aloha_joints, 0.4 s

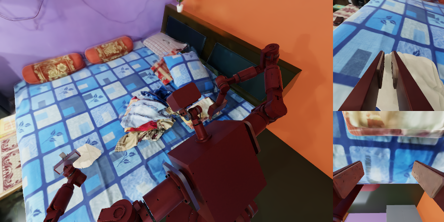R joints 63 42 -36 -114 90 65 62, 273 -417 178, 1 -2 -100, 1 -100 2, 74. L joints -19 35 3 -79 -20 33 -86, 627 582 124, 76 12 -64, 23 -97 9, 9. Camera -87 306 1127, 50 -38 -78, -59 -81 1
[-0.331, 0.617, 0.057, -1.382, -0.342, 0.571, -1.501, 0.12, 1.093, 0.727, -0.623, -1.994, 1.579, 1.139, 1.078, 1.00]

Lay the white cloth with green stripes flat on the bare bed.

[-0.203, 0.458, 0.057, -1.406, -0.244, 0.414, -1.474, 0.00, 1.093, 0.727, -0.623, -1.994, 1.579, 1.139, 1.078, 1.00]
